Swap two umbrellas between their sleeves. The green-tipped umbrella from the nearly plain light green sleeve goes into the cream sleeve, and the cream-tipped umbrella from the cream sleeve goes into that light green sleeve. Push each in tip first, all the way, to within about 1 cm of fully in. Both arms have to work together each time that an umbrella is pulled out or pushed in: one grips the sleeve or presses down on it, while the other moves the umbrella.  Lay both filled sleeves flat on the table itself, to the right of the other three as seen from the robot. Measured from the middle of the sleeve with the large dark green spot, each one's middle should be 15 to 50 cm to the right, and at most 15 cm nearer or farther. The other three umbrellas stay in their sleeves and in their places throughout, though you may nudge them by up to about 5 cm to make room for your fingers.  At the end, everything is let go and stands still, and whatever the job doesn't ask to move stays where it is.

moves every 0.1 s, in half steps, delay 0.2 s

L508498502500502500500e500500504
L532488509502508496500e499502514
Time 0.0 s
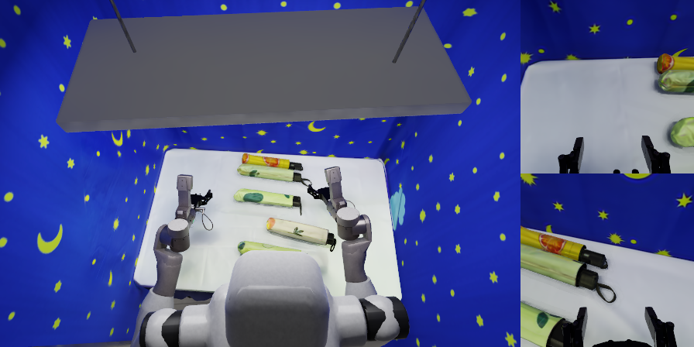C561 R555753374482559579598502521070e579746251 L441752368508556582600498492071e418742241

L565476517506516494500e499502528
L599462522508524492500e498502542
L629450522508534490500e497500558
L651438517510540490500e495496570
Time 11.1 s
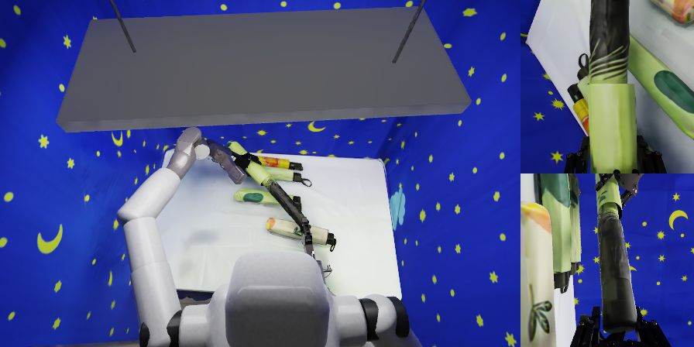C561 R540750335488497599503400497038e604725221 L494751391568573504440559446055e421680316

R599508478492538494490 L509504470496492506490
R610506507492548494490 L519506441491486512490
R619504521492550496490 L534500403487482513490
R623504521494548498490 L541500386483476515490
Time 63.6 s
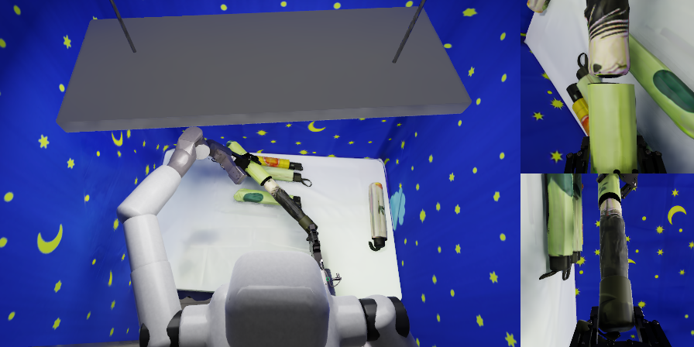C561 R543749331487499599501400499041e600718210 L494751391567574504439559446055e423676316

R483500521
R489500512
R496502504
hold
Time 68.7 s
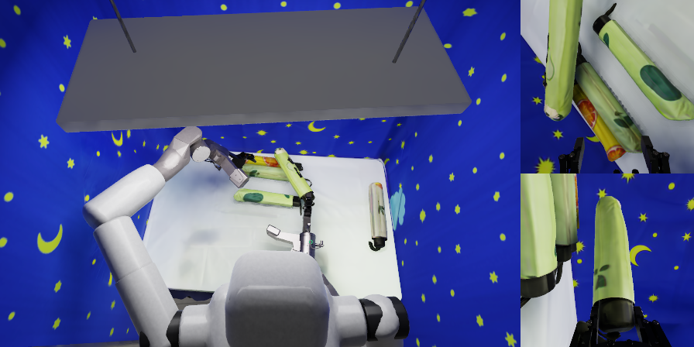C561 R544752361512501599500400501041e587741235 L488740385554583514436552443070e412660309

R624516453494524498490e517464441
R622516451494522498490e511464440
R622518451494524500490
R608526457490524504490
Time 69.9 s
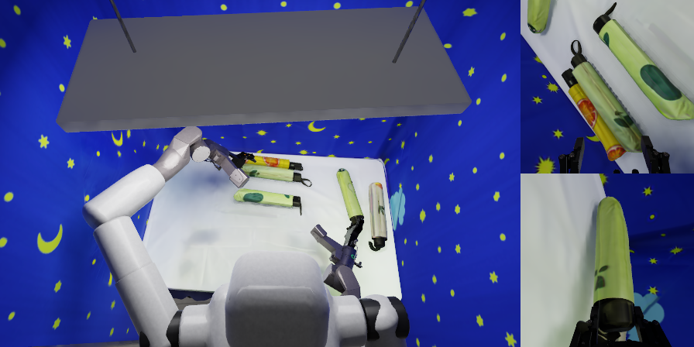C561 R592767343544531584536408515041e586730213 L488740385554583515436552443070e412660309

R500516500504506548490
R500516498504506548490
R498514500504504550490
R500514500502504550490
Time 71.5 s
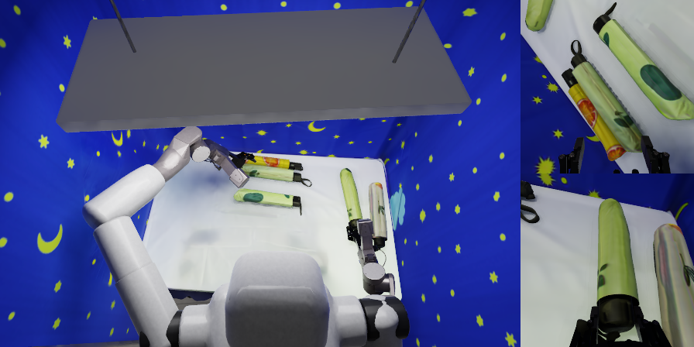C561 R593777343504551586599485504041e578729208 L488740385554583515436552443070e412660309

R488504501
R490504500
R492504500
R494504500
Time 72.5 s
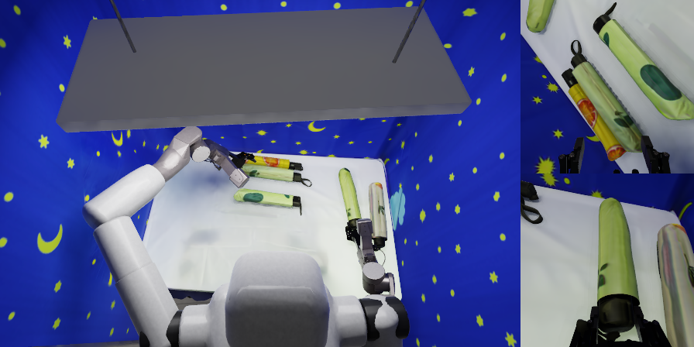C561 R592777343503552586599486505041e579729208 L488740385554583515436552443070e412660309

R500498500500500500512
R506494500
R506472492510500500500
R505452484518498501500e507468468
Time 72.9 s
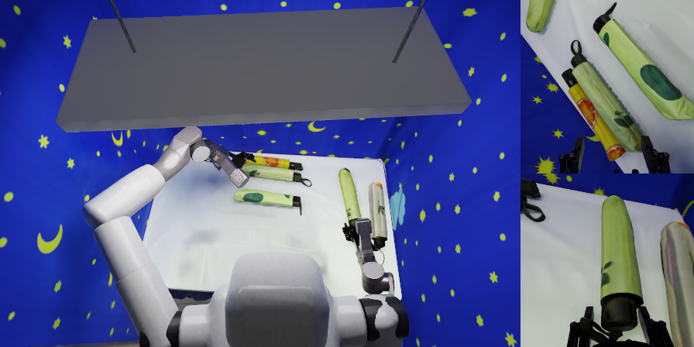C561 R591778343502553585599487506055e579728208 L488740385554583515436552443070e412660309

R505434482524498501500e508460462
R505422486526496499500
R504436492522498499500
R504456496514500501500
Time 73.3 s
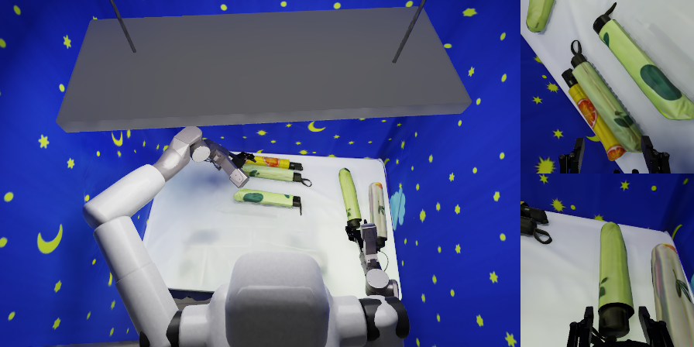C561 R591766342500539592599487506055e579724203 L488740385554583515436552443070e412660309

R504480498506500500500
R504492498e510492496
Re510494498
hold
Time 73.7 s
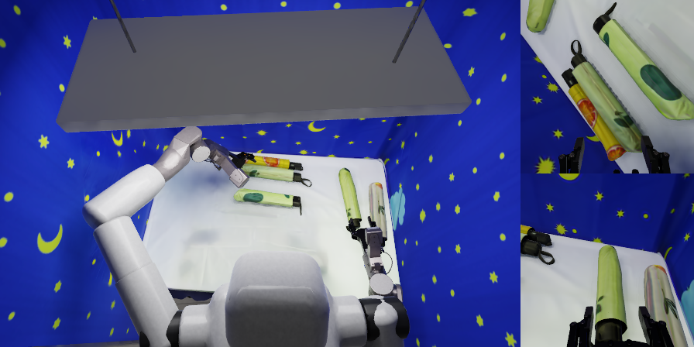C561 R591758341499531595599487505055e579721201 L488740385554583515436552443070e412660309

hold
hold
hold
hold
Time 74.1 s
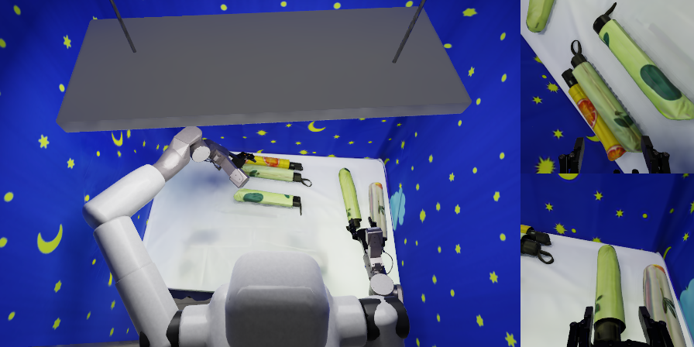C561 R592758341499531595599486505055e580720201 L488740385554583515436552443070e412660309

hold
hold
hold
hold
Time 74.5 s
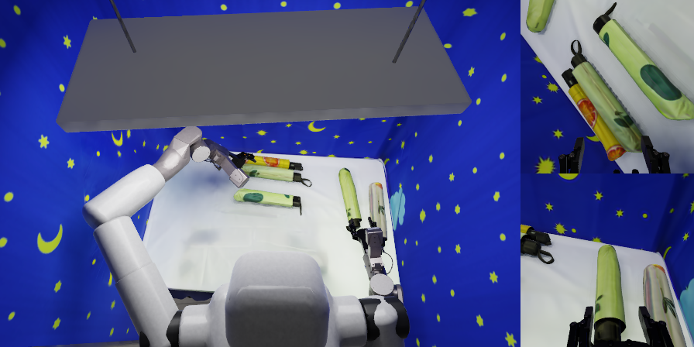C561 R591758341499531595599486505055e580720201 L488740385554583515436552443070e412660309

hold
hold
hold
hold
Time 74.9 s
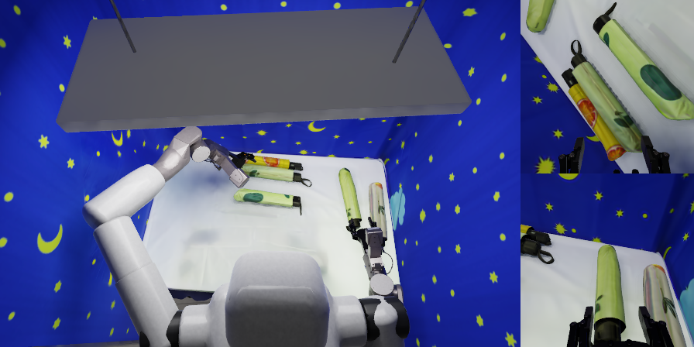C561 R591758341499531595599486505055e580720201 L488740385554583515436552443070e412660309

done
